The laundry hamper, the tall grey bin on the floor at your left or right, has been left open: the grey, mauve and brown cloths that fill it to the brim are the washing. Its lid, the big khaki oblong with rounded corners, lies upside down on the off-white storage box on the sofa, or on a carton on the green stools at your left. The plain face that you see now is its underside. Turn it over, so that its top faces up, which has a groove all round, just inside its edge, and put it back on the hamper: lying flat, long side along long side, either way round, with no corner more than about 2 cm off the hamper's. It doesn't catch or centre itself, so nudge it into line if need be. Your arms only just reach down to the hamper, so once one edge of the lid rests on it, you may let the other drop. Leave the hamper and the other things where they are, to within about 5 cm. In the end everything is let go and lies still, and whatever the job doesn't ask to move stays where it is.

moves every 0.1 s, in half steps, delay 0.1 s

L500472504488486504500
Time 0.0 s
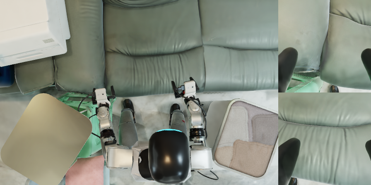C594 R533814255474559576597514522078e547767178 L437819244485568572599507514078e458758179

L502444508474474507500
L501408506464470519500
L499392494457474529500
L491392473465486547500
L483398456470498557500
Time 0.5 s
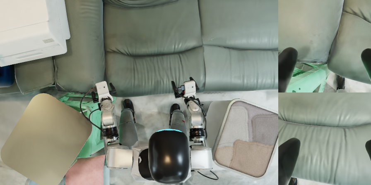C594 R533814255474559576597514522078e547767178 L437804245465577553593523527078e460759179

L479406441484508566500
L480406439493514567500
L477412428497516567500
L478414424499518564500
L474434412486516555500
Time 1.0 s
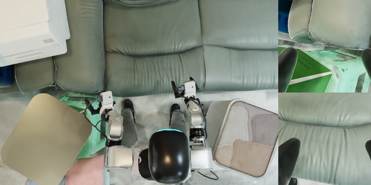C594 R533814255474559576597514522078e547767178 L432786230436560547573566516078e458755170

L469452408475514546500
L463474402471508538500
L458490395470504535500
L457496396481500537500
L455500397490498541500
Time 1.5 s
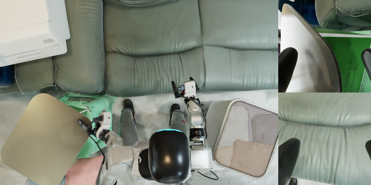C594 R533814255474559576597514522078e547767178 L425780207422547541550586495078e454742153

L455496407499488549500
L459490416504480557500
L466484435503474554500
L470480447501474550500
L478480464500476540500
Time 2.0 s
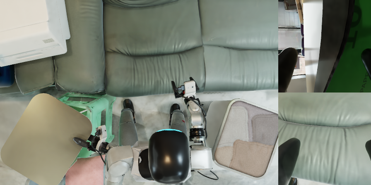C594 R533814255474559576597514522078e547767178 L417780189406518528519598499078e462739148

L481482471497480534500
L487484480496488521500
L491488487494496513500
L495490492496500507500
L497492493496500507500
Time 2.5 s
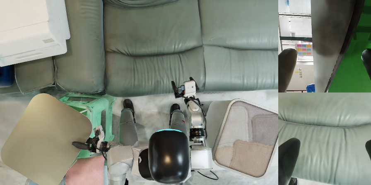C594 R533814255474559576597514522078e547767178 L415778185402503518504600502078e466744150

L497492493497500505500
L497494493497500505500
L499496494
L498498496
hold
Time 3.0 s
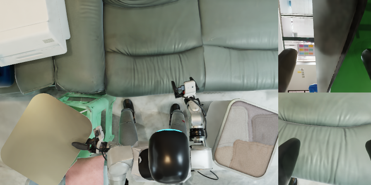C594 R533814255474559576597514522078e547767178 L414777185402501518501600500078e466744150

hold
hold
hold
L500500500500500500460
L500500500500500500460
L500500500500500500460
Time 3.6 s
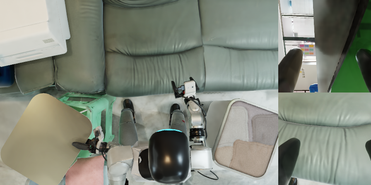C594 R533814255474559576597514522078e547767178 L414777185402501518501600500055e466743150

L500500500500500500460
L500500500500500500466
L500506500499500497483
L502506501500500496485
L502506501500500496485
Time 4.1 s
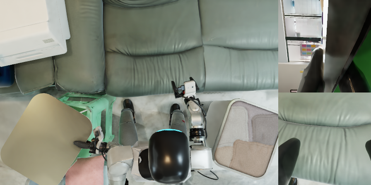C594 R533814255474559576597514522078e547767178 L414776185402499518499600500015e466743150

L502506501499500497485
L501506498
L500504500
L502504501
hold
L500468514502510504490
L498434529505518510490
L498396565515540524490
L496368598528558542490
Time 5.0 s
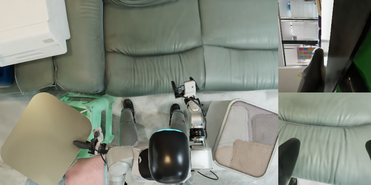C594 R533814255474559576597514522078e547767178 L414774186403503524503600499015e463740148

L498346620539572554490
L507344626545576555490
L514344626552574552490
L519340622556572550490
L527340617560570543490
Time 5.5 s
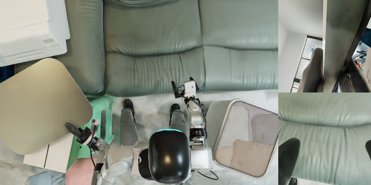C594 R533814255474559576597514522078e547767178 L414749212430470565484595527015e449733150

L534340610562568540490
L541342603565568535490
L546342594569570530490
L549344579572570521490e450506596
L549348567572572513490e460508610
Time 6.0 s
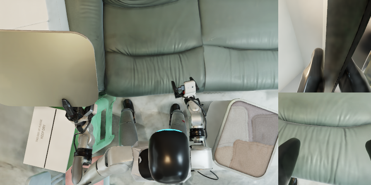C594 R533814255474559576597514522078e547767178 L422721239479433571492574567015e434732166

L551356550572572503490
L553366539569574497490
L550378523565574485490
L550392518559576479490
L549404508554576471490e528508616
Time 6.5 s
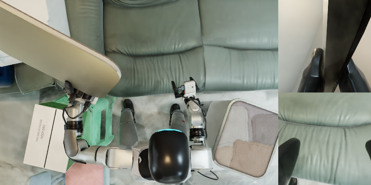C594 R533814255474559576597514522078e547767178 L435695253509407536538537585015e430734192

L548412503551578466490e543510614
L546426499543578459490
L549430498539578458490
L547442497533578452490
L546450499528580449490
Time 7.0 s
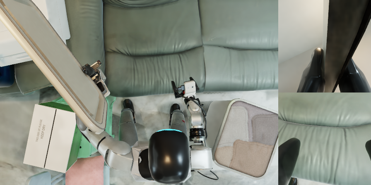C594 R533814255474559576597514522078e547767178 L449680257494400505585498552015e440736215

L548462500519580448490
L547470502513580447490
L548480503506582447490
L552486505501582446490
R507478504506494483500 L555498507493582448490
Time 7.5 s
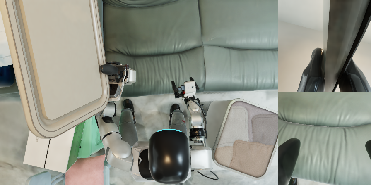C594 R533814255474559576597514522078e547767178 L462677261461409513592460496015e456738226

R513456509514488466500 L558506509489580450490e570516509
R520426513525482450500 L559516512480580454490e562520500
R524408515531480444500 L563522512478580457490
R525390516538478441500 L571532512472580465490
R525380516541478441500 L576544516467582467490
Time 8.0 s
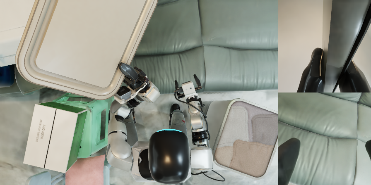C594 R537801257481554582593482533078e552765176 L476684265452432555557428460015e468743225

R526374515544478443500 L581562522460580474490
R527372513546480444500 L589572521457580477490
R527374510547480445500 L595590523453578484490e504526472
R526374507550482444500 L602602523450576489490e496524473
R525374506553480444500 L603610521452568497490
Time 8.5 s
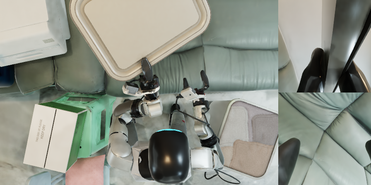C594 R542776260484533593569436534078e564760174 L494704271487467593521407470015e470749220

R526372507555480445500 L603610521456562502490
R525380506551482447500 L591608518462552504490
R521388504550484449500 L583606518466542509490
R519406503543486456500 L570586514476532508490
R518418502537488462500 L559566512483524508490
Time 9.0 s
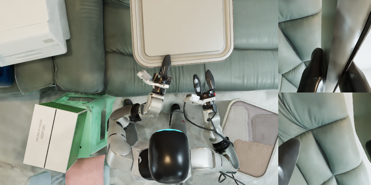C594 R546753261476506597534407514078e574752174 L514734275527503596519402498015e467752215

R515448503524494477500 L533526507493514503490e511502498
R513472501513500487500 L517494504502506501490e510502499
R512488503506504494500 L504470505508502495490
R512492503503504495500 L499460509510498495490
R511492502505504496500 L500462507510498495490
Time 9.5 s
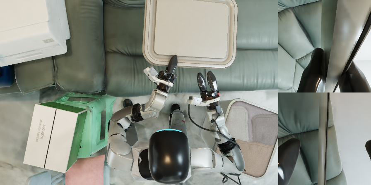C594 R547745261472498596522403504078e578748174 L520744276535514593523403506015e468753213

R511492502505504496500 L501466506509498497490
R508494503 L498472503509498497490
R506498502 L499480502507500497490
R504500500 L500488500
L500492500
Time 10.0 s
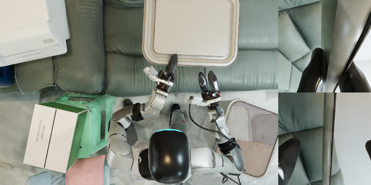C594 R548744261473496596521402502078e578748174 L520740276534510593522402503015e468753214

hold
hold
hold
R493498529497502501478
R485498557497506501478
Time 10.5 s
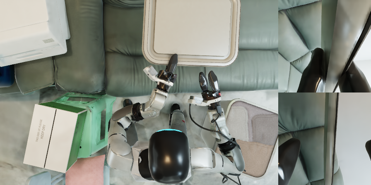C594 R548744262474496596520402502074e577748175 L520739276534509593521402502015e468753214

R479504572496504500487
R481516571493502500500
R485518557493500500500
R486514543494500498500
R492512523
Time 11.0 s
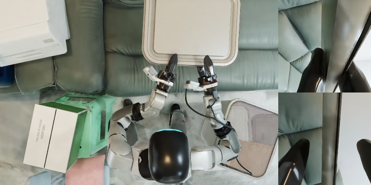C594 R545743276475496597521402501057e575753189 L520739276534509593521402501015e468753214

R493506510
R496502502
R496496502
R496496502
R496496502
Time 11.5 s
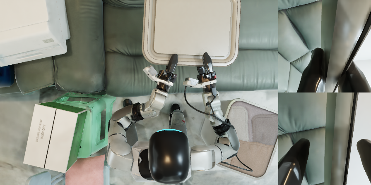C594 R544744278476498597520402503057e574753192 L520739276535509593521402502015e468753214

R497496501
hold
hold
hold
R498498499502500501460
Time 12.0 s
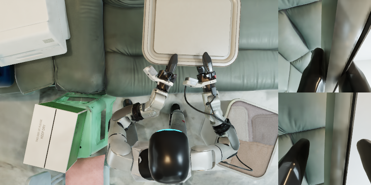C594 R544744278476498597520402503057e574753192 L520739276535509593521402502015e468753214

R498498499500500500460
R498498499500500500460
R500500500500500500477
R502500501500500500486
R500500500500500500486
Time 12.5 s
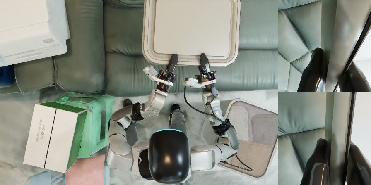C594 R544744278475498597520402503015e574753192 L520739276535509593521402501015e468753214

R500500500500500500486
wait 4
L500500500500500500540
L500500500500500500540
L500504500497498501540
R502490501 L497512501493498503535
R502488501506500502490 L497512501493498503521
R502488501 L499510502496500502510
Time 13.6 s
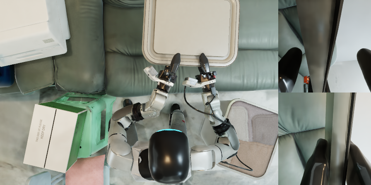C594 R544745278475500597520402505015e574753192 L520738276535507593520402500071e469753215

R500492500 L500506500
R500494500 L500506500
L500504500
L500504500
L497502491
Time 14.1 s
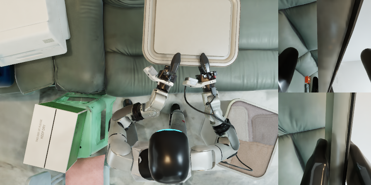C594 R544745278475499597520402504015e574753192 L520738276535508593520402501077e468753214

L493500481
R514506493501510498490 L479496451
R530514486502522497490 L468492424
R553530465502536494490 L448494414
R564544449500542493490 L442494417
